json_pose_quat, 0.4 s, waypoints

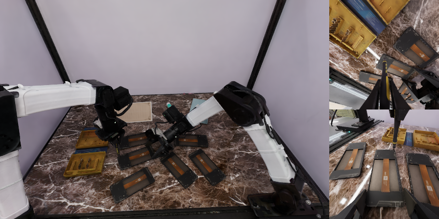R 277 24 15, -28 82 -49, 95 33 0, 73. L 258 156 106, -4 -2 -100, 72 -69 -1, 15. Camera -183 1 622, 77 -7 -63, -10 -99 -1
{"right": {"position": [0.277, 0.024, 0.015], "rotation": [0.410, -0.502, -0.703, -0.292], "gripper": 0.073}, "left": {"position": [0.258, 0.156, 0.106], "rotation": [0.003, 0.920, 0.391, -0.025], "gripper": 0.015}}

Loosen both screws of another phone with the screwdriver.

{"right": {"position": [0.277, 0.024, 0.016], "gripper": 0.062}, "left": {"position": [0.258, 0.152, 0.132], "rotation": [0.006, 0.853, 0.521, -0.016], "gripper": 0.000}}
